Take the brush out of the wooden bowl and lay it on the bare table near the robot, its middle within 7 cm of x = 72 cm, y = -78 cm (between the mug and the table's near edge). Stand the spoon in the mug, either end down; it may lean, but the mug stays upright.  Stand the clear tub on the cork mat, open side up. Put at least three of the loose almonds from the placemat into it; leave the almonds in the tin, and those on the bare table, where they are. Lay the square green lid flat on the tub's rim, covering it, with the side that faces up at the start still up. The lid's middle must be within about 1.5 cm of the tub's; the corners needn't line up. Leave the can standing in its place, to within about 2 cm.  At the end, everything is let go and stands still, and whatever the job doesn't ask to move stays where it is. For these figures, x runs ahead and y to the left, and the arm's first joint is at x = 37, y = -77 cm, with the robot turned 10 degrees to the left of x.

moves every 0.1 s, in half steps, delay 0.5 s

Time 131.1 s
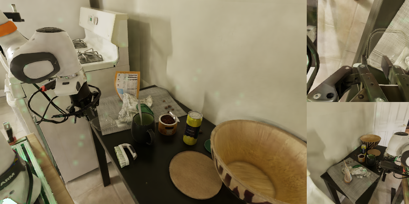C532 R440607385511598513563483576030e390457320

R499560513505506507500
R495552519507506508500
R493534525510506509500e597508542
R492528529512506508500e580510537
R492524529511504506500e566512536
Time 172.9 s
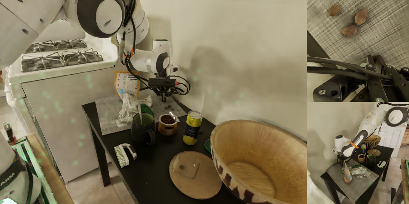C532 R524626454512599507403510524012e459502361

R477424401507546506490
R475430407506546504490
R477434412508544503490
R479432411510544503490
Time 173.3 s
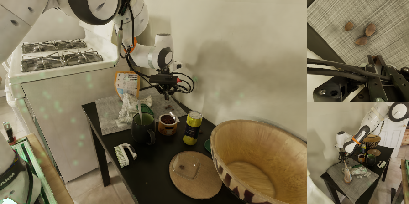C532 R527616443513599505408510537012e458494357

R482432412510544503490
R482432414510544503490
R482434414512546502490
R482436414511546500490
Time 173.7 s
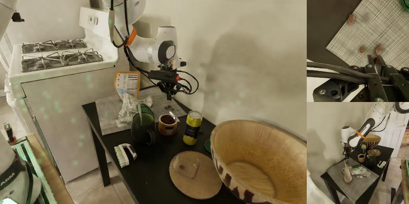C532 R528609429512599501417510554012e454484350

R481438417511544500490
R483438416511544500490
R483438416511544500490
R484440418511544500490
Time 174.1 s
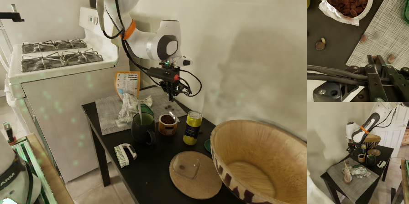C532 R529602416512599500428508569012e450476343

R483444421509544501490
R481446421509542501490
R480450424508542499490
R480452424508542499490
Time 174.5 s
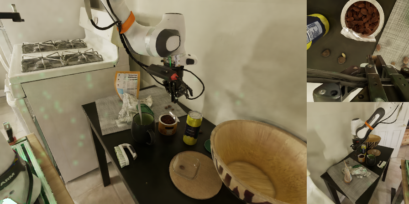C532 R530596402512599499443508582012e445470337

R480462420508544499490
R482468412509548501490
R482476423509544501490
R483488423509544501490
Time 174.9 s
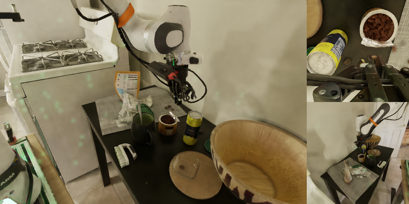C532 R532590390512599498459507591012e440466331

R485500422508546499490
R484504435508542499490
R490516437509544496490
R492526438510544494490
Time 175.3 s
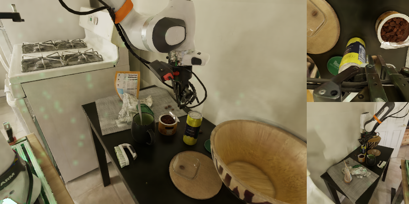C532 R532587377512599496478506597012e437463327

R494530444510542494490
R495540441508542493490
R499548444508542493490
R501554445508542493490
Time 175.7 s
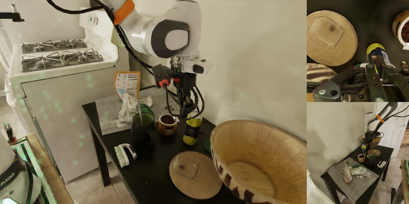C532 R532589364510599494496506600012e435461323

R505562444506542493490
R507564443506542493490
R508564445505542491490
R509566458505534491490
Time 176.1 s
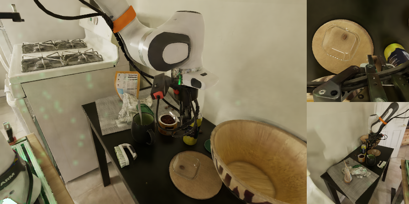C532 R532595354510599494516504599012e437462322

R508562473505524491490
R509556485506518493490
R508546494504514494490
R509536501504512494490
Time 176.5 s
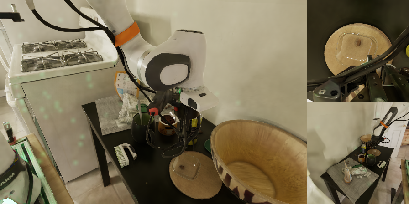C532 R532605343510599493534504594012e441464323

R511526506504510494490
R513520510506508493490
R515516511506506493490
R515516511506506493490
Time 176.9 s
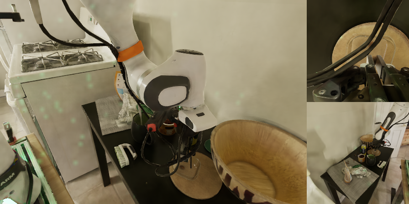C532 R533615338510599492542503591012e447467324

R515516509505506496490
R513516512505506496490
R513510512507506495490
R513504512507506495490
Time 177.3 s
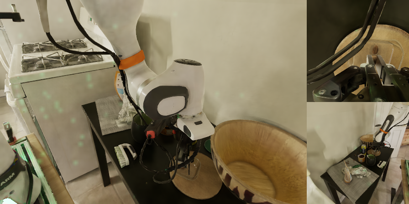C532 R533619337510599492543503590012e450470326

R512498513507506495490
R511496515507506495490
R509494516507506495490
R509494516507506495490
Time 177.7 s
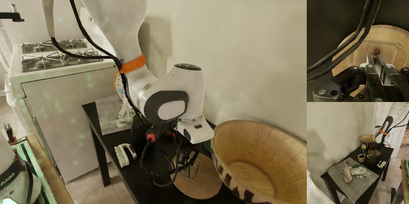C532 R533622337510599491543504590011e452471326

R506496515507506495490
R503498512505504496490
R500498506
R497500503
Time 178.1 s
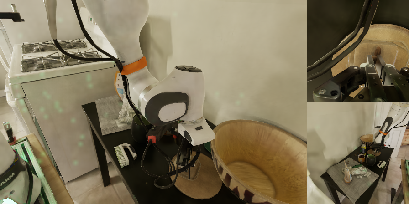C532 R534622337511599491543503590011e453471326

R496500500
R496500500
R495500498
R495500498
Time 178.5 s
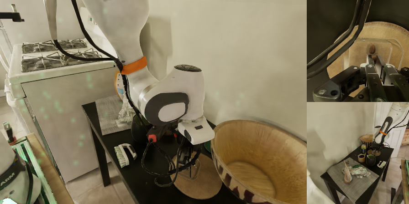C532 R535622339513599494545500589011e453471326

R496500500
hold
hold
hold
hold
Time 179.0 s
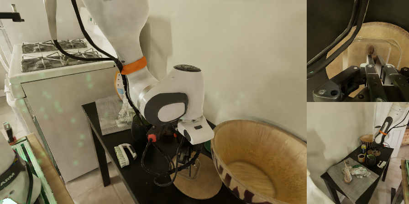C532 R535622339513599494546500589011e453471326

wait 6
R500498500500500500514
R500498500500500500513
R499498498498500501513
hold
hold
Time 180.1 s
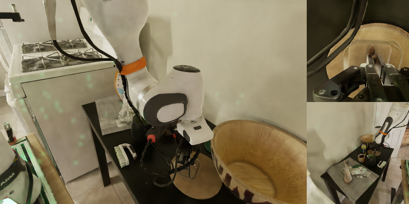C532 R534622339513599494546500589011e453471326

hold
hold
hold
hold
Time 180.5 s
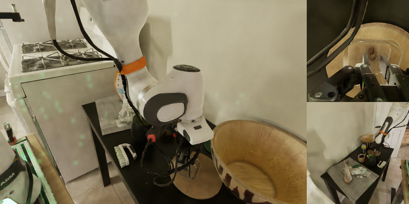C532 R535622339513599494546499589024e453471326

hold
hold
R496476502
R493450505
R492410523501492502500
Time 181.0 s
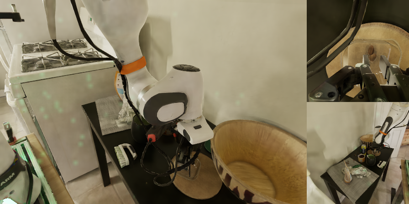C532 R535622339513599494546500589024e453471326

R491380541501486502500
R491362562503474501500
R491358579503464501500
R493366594503458501500
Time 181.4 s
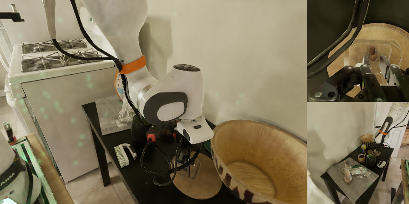C532 R534620339512599493546501589024e450470326

R497376603501454502500
R501406603501456502500
R505434602501458502500
R508456598502460504500
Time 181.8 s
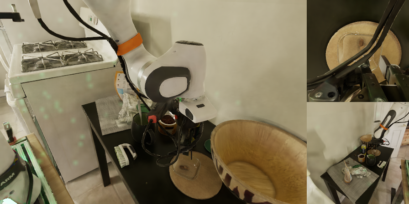C532 R533603346512599495539500592024e441464323

R511478573502470504500
R510490578503470503500
R514498587503468503500
R512504588504470505500
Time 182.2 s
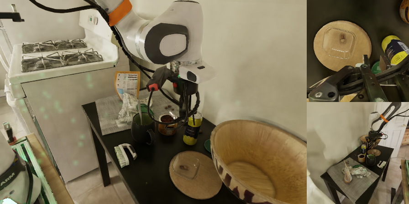C532 R532585361513599497521501598024e432460321

R514510587504472505500
R515514580504474505500
R517524588504472505500
R517530599503470503500
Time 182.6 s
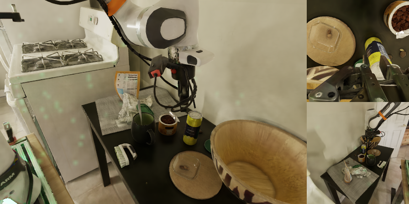C532 R531581371514599498507501600024e431460322

R516530593503472503500
R516538597503472503500
R519544598503470503500
R519550605503470503500
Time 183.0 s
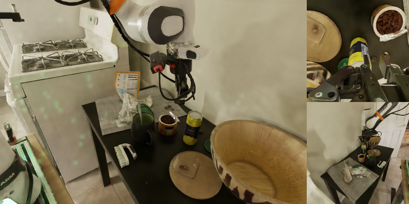C532 R531581381514599500496501600024e433461325

R520544587505474502500
R522552586504476500500
R525558587504476500500
R524566596506474500500
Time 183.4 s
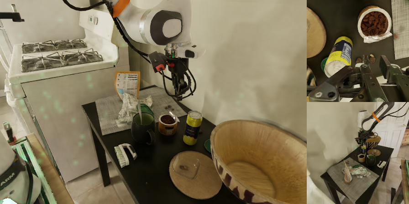C532 R530584393513599501484501599024e437464330

R524556581506478498500
R524564581506478498511
R526570580506478498511
R527576586505476496509
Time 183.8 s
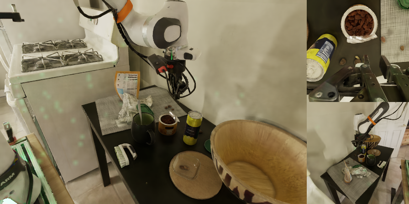C532 R530590403511599502475501597024e442468335

R526566574505480496500
R524570574505480496500
R525574576506480498500
R525578583506478498500
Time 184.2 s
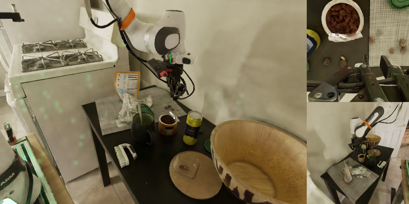C532 R529597412511599504467500594036e447473341

R525566572506482498500
R527570560506484498500
R527568550505486496500
R528566542505488496500
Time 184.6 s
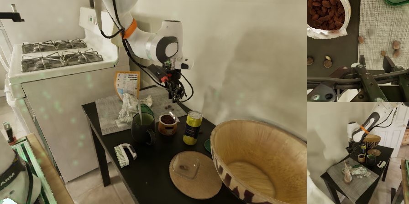C532 R530605420511599504460500592036e451479346

R527562539506490498500
R524546531506492498500
R524540527506492498500
R523536525505492496500
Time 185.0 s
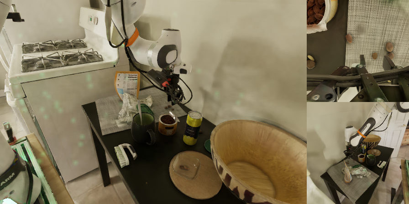C532 R530614427510599505456500590036e455485351

R522534523505492496500
R520536522505492496500
R521536520506494498500
R521536520506494498500
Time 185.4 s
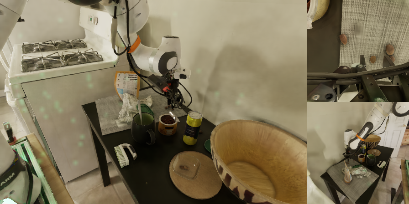C532 R531620429510599505454500589036e457490353

R522534517506494498500
R522528517505494496500
R519524516505494496500
R519518516505494496500
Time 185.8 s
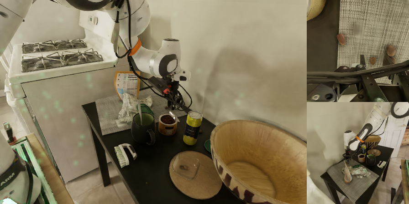C532 R531622430510599505454500589036e458492354

R519516516505494496500
R519516516505494496500
R519516514505494496500
R515516511504494498500
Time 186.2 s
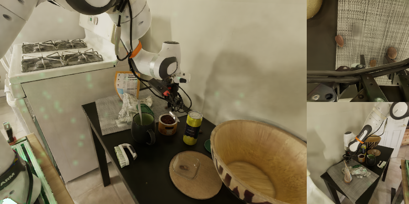C532 R531625430510599505454500589036e459493355

R511512506
R508506503
R505500502
hold
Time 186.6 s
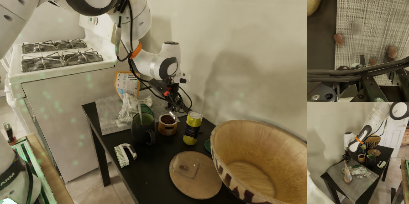C532 R532625431511599507453499588036e459494355

hold
hold
R496500500
R494500500
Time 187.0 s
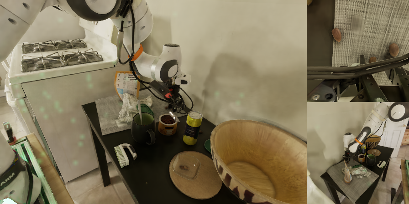C532 R534627432512599507451499587036e460496356

R494500500
R494500500
R496500500
R495500498
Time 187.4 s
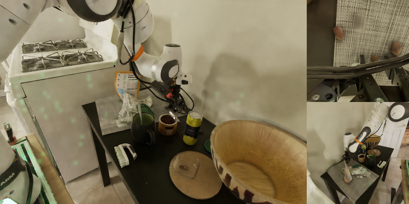C532 R535627432512599508451499587036e461496356

R497500497
R497500497
R497500497
R497500497
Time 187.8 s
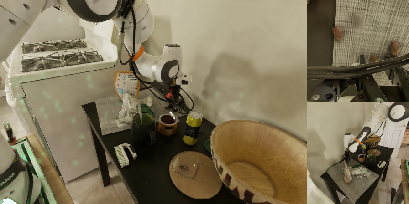C532 R534627432511599508451499587036e461496356

R497500497
R497500497
R497500497500502500465
R497500497500502500465
R497500497500500500468
R495500498498500501479
R494502500498500501489
R494500500498500501491
R494500500498500501491
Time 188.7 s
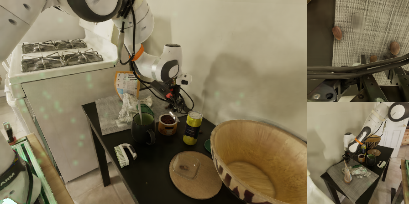C532 R534627432512599508451499587022e461496356

R494500500498500501491
R494500500
R496500500
R496500500
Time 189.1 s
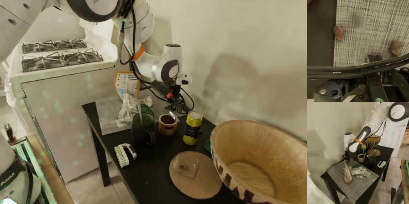C532 R534627432511599508451499587010e461496355

R497500497
R497500497
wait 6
R500476494
R496452491500504500491
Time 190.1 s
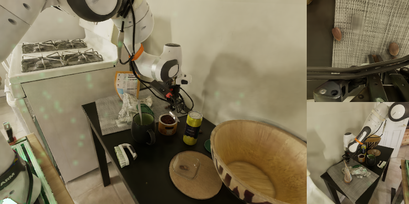C532 R534627432511599508451499587010e460496356

R495414467500512500491
R499380449502520499491
R501360422502528499491
R499354401502534499491
R496362385503540501491
R493370377503544501491
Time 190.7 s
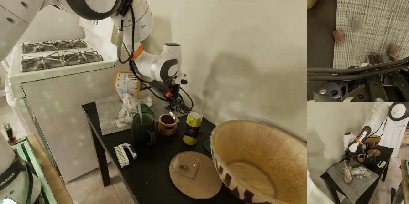C532 R533624431510599506452500587010e459493354

R492384369503546501491
R491396367504548500491
R491416378504544498491
R492432391504540498491
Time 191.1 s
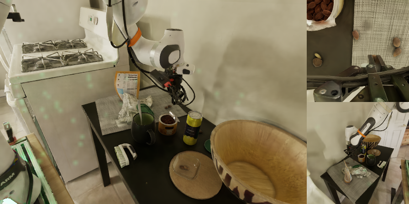C532 R533606419511599504464501593010e452481347

R494448416504532498491
R497460434504526498491
R500466446504524498491
R504472436504526498491
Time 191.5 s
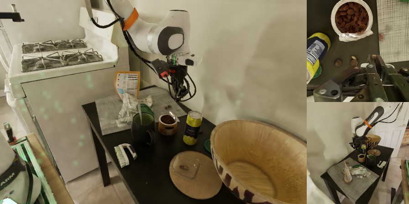C532 R533592400511599500485501599010e444470337

R506474424505530496491
R509476432505526496491
R509484427505526496491
R510492425504528494491
